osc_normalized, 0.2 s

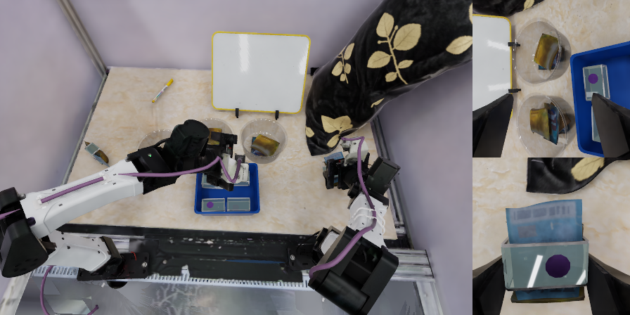R 250 -388 78, 83 12 -54, 16 -99 3, 75. L 236 -54 221, 28 -81 -52, -79 11 -60, 83. Camera -123 -47 864, 49 -2 -87, -5 -100 0

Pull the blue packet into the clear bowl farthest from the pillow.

[0.041, 0.119, 0.041, -0.040, -0.085, 0.203, 0.21, 0.000, 0.000, 0.000, 0.000, 0.000, 0.000, -0.91]
